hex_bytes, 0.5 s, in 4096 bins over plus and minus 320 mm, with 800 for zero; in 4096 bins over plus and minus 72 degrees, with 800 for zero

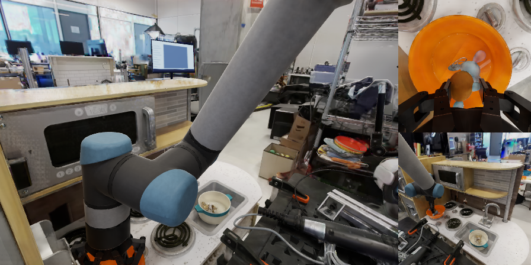R -163 429 263, -7 99 -8, 98 8 19, 38. Camera 572, 2 37 93, 100 -5 0

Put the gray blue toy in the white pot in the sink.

80482276781D8227F9FFF
